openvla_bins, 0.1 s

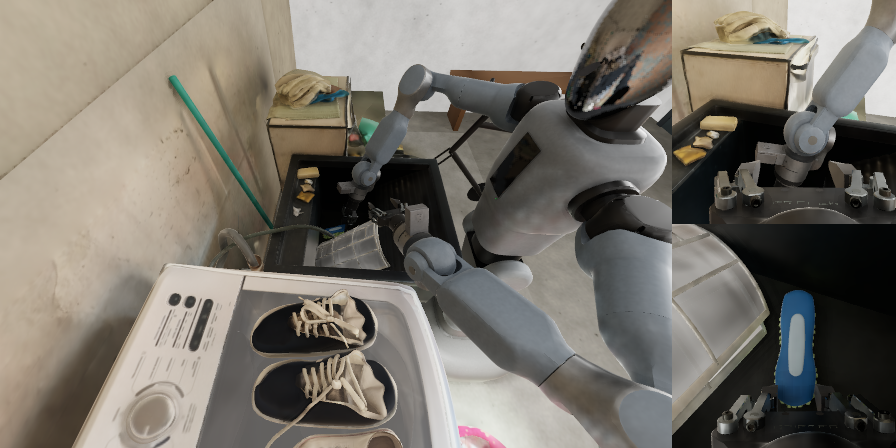R 37 19 1243, -25 74 63, -34 -67 66, 33. L 132 -66 806, -21 -48 85, 97 -19 13, 66. Camera 1015, 0 -62 -79

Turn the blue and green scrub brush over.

128 127 128 128 128 128 50 128 128 128 128 128 128 163
